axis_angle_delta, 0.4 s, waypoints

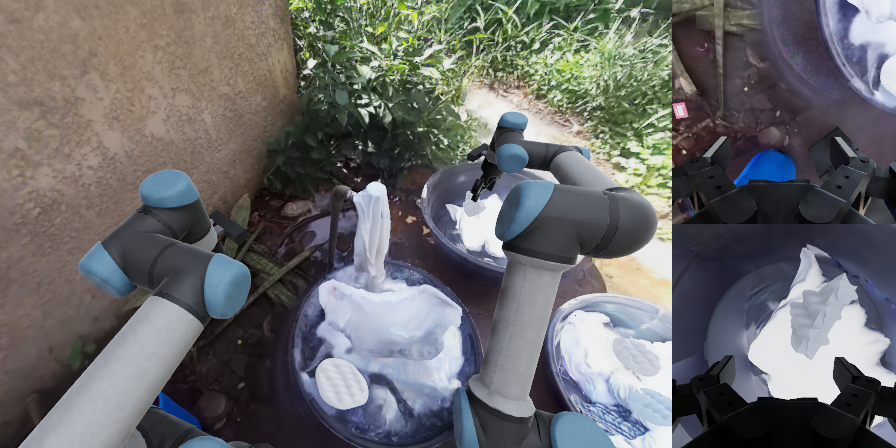R 758 -464 230, -1 1 -100, 58 -81 -1, 85. L 322 331 417, -4 0 -100, -66 -75 2, 85. Camera -46 80 1026, 66 -1 -75, -5 -100 -3

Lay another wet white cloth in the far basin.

right position: -8.9 9.0 7.2; rotation: -0.01 -0.06 1.00 5.2; gripper: 8.5
